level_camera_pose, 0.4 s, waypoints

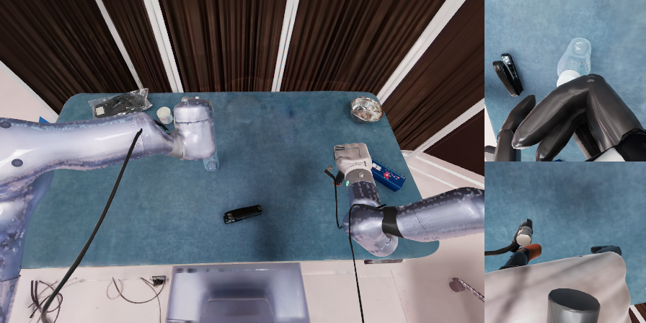R 301 598 297, -1 100 7, 17 -7 98, 72, tips 1 82 133, -7 142 150, -15 76 83, -32 81 78, -49 78 72. L -101 522 377, 21 97 -16, -12 18 98, 68, tips 9 81 132, 24 139 145, 24 81 83, 41 86 74, 58 82 68. Camera 725, 1 88 48, 100 -1 0
R575650324499600507517493598072t500500500i500500500m500500500r500500500l500500500 L475630344521597484488518598068t500500500i500500500m500500500r500500500l500500500

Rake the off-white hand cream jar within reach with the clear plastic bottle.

R578649325501600507519493598079 L475630344521597484488518598066
